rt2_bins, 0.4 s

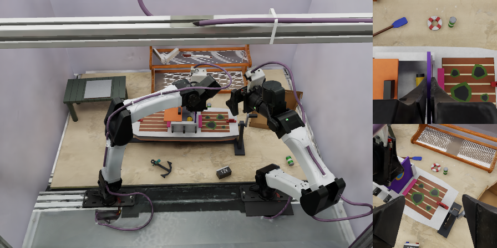R 221 -190 327, 85 47 -24, 48 -88 -1, 87. L 292 -41 224, 79 -3 -61, -4 -100 -1, 5. Camera -638 29 1172, 66 -2 -75, -4 -100 0

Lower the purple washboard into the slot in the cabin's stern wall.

0 128 128 128 128 128 128 0 129 127 123 130 129 130 255
